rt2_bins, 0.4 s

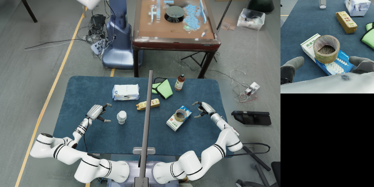R 440 -401 160, 1 82 -58, 100 0 1, 88, tips -6 76 141, -10 152 145, -19 82 91, -37 86 78, -52 84 64. L 371 231 242, 12 -75 -65, 98 -1 19, 89, tips -38 71 140, -40 148 157, -7 83 92, 3 93 75, 22 93 73. Camera -99 -2 1331, 51 1 -86, 2 -100 0

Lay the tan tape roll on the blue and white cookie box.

0 129 126 129 128 127 127 22 128 128 128 128 128 128 128 128 128 128 128 128 128 128 128 128 128 128 128 128 128 0 128 128 128 128 128 128 128 128 128 128 128 128 128 128 128
